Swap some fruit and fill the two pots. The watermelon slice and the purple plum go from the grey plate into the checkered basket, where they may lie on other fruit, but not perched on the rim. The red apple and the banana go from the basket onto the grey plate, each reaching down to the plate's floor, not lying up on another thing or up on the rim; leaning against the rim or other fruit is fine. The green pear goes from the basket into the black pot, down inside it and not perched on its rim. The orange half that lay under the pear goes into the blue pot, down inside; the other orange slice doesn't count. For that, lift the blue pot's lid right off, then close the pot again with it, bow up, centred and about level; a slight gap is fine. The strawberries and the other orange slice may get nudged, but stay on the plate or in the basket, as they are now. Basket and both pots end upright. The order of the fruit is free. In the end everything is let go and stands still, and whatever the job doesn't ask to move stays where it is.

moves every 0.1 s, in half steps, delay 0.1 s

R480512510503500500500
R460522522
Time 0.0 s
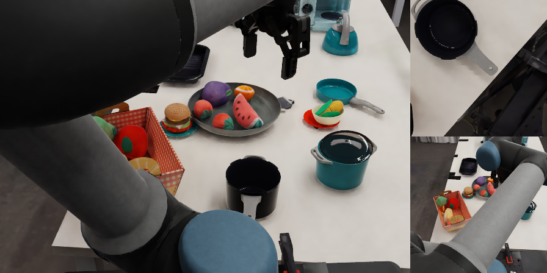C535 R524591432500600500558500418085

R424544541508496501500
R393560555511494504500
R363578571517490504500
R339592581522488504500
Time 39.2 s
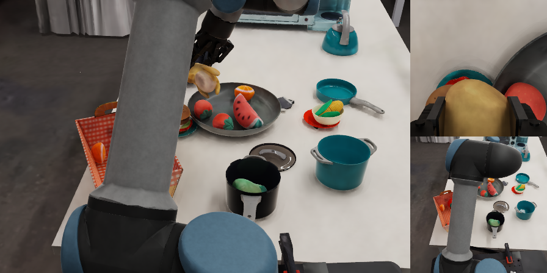C535 R495647539460592502581535547039

R561554601503486500490
R539544565501492501490
R523532538
R513518521
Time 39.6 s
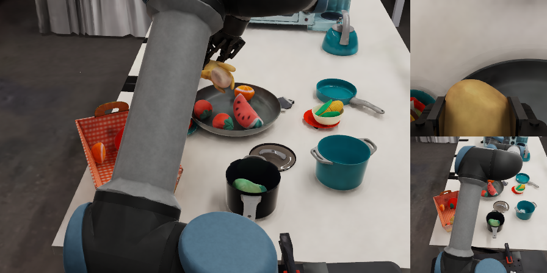C535 R503653553460591501578534553039

R506510510
R504504504
hold
hold
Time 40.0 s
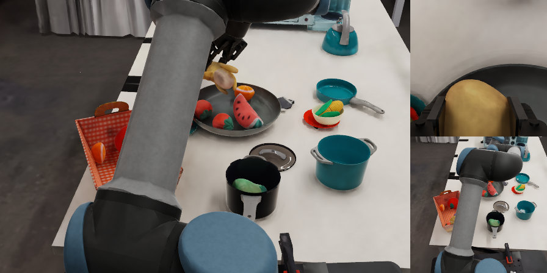C535 R504654554459591500577534553039

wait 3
R497518500500502497490
R497538500
R496558501
R496574501500502497490
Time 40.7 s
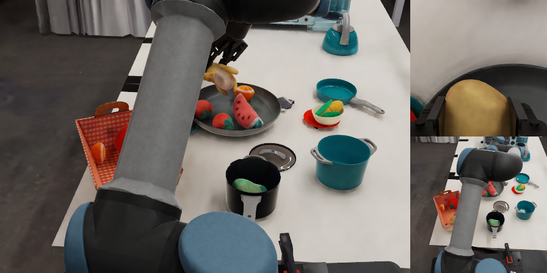C535 R504656555459591501578534553039

R496576501
R496574501
R497564500
R497554500
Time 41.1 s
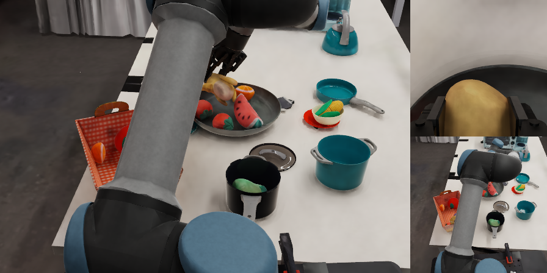C535 R504664555460592501578533553039

R496540498499500499520
R496528498499500499520
R496518498499500499520
R496512498500500500520
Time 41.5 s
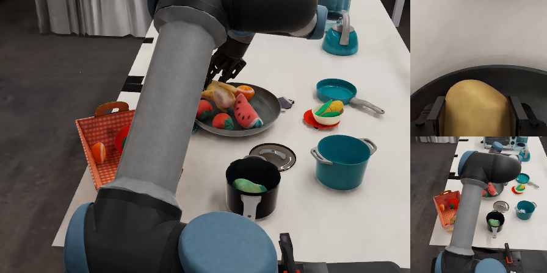C535 R504669555460592501578533552040

R499508499500500500518
R499506499
hold
hold
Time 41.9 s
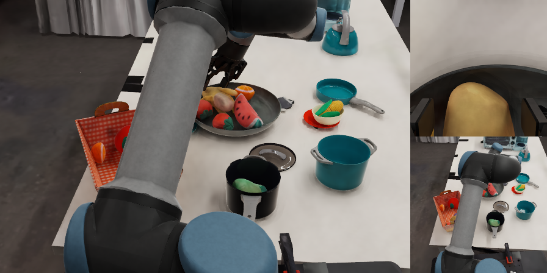C535 R503670555460592501578533552058

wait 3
R500488500
R500476500
R500458500
R500440500
R499418501501506499500
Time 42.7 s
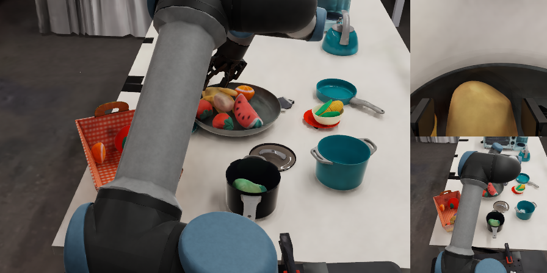C535 R503669554460592500578534552058

R497402500500510497500
R487386488499522499500
R477376475496530498500
R455384446493544498500
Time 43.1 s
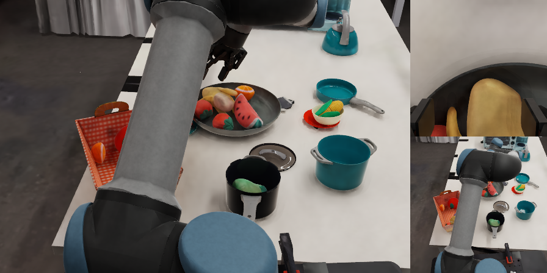C535 R502658554461592502581534547058

R435394421492556497500
R411418394489570496500
R396440373489582496500
R386458363486592496500
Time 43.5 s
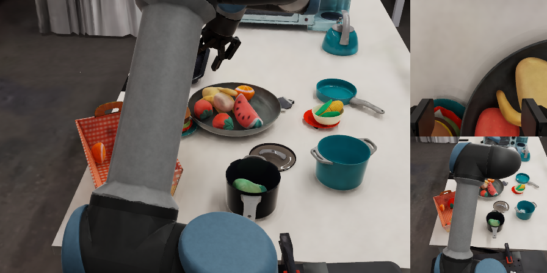C535 R494648544463593507591534524058

R383470356486598496500
R381476354485602495500
R383478353485604495500
R383480353485606495500
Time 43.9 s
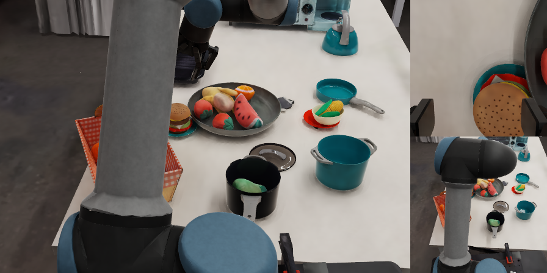C535 R481645529469594514594533489058

R383482353485606495500
R380482350486606496500
R377482347486606496500
R375482341486602496500
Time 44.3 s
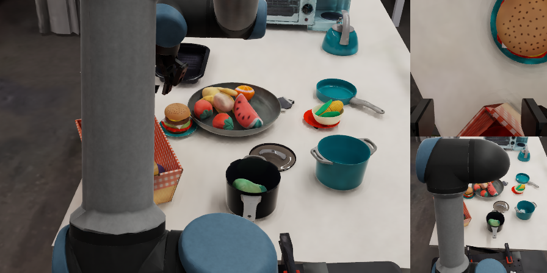C535 R465644508479596519577528443058

R372482338488598495500
R380488347489584496500
R387496357490572495500
R409510385495552497500
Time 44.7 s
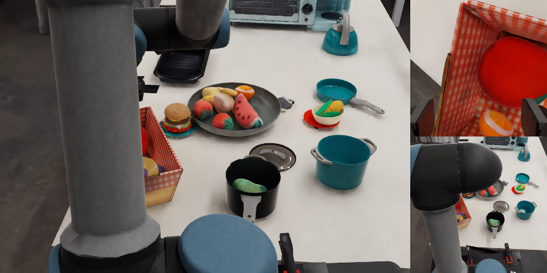C535 R450643489489598519550522416058

R429524411496538498500
R454520442499522499500
R472514466500512500500
R487506482500506500500
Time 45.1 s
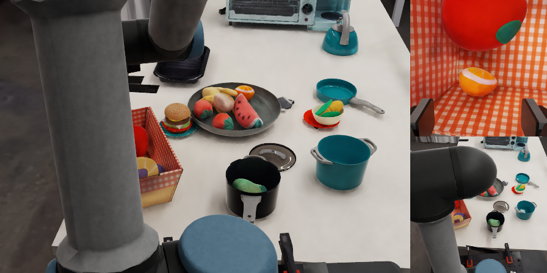C535 R442646479492598518537520409058

R493500493
R497498497
hold
hold
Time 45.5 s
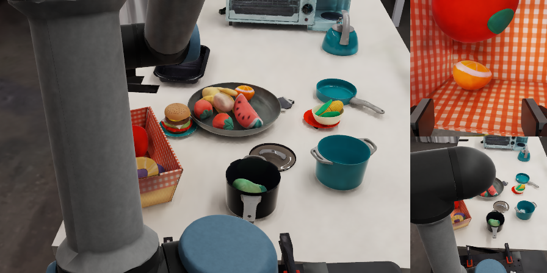C535 R441647478493598518536520409058

hold
R501496501
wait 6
R500524506501502501500
R498548510504502504500
R495582515508504506500
R493610519509504510500
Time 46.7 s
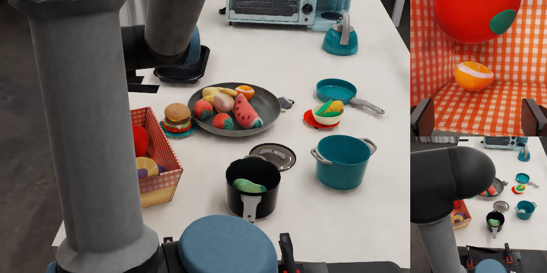C535 R441649479492598520535521409058

R490620522508504509500
R490624522505502506500
R490612522
R490602519
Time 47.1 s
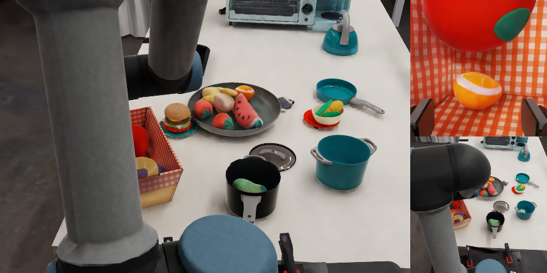C535 R440662482489597523534526409058

R492584515
R492570512
R492550509
R494532505
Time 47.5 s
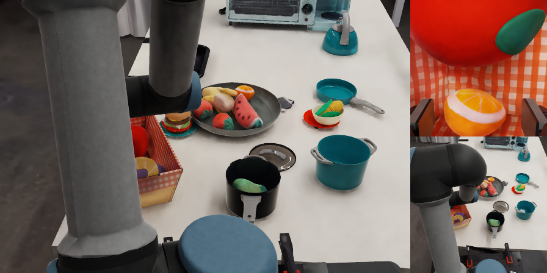C535 R439672484489597523533526409058

R494520502
R496512501
R497508500
R497506500
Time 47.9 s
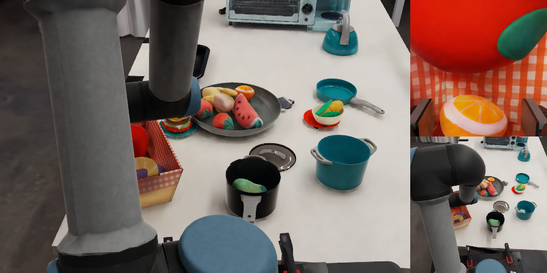C535 R439674484489597523533526409058

R497504500
R497504500
hold
hold
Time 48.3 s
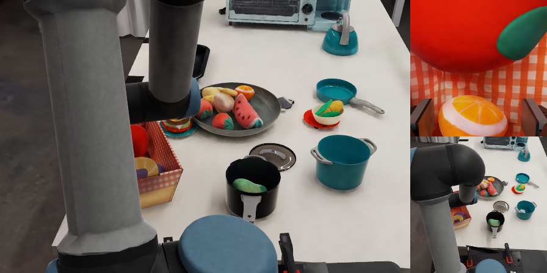C535 R439674484489597523533526409058

hold
hold
R500498500500502500460
R500498500500502500460
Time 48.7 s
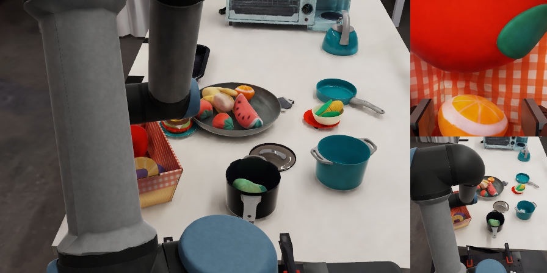C535 R438674484489597523533526409058

R500498500500502500460
hold
R500498500500500500460
R500498500500500500466
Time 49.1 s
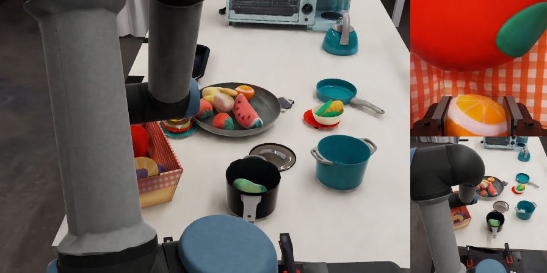C535 R438674484489597523532526409033

R500498500500500500467
R500498500500500500467
R504488502
R507476505
R511458506
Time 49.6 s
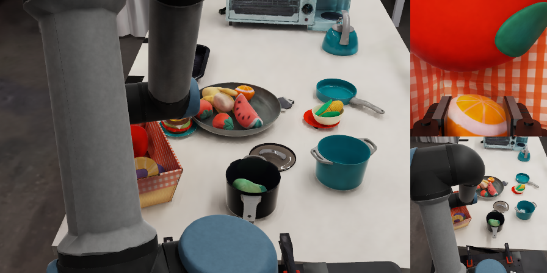C535 R438674484489597523532526409033

R514444509
R519424512
R522410515
R532394517
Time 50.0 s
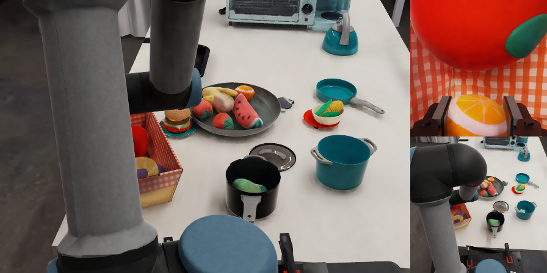C535 R440667485489597523532525409033

R541380519
R570378516
R597380513
R636406502497500500490
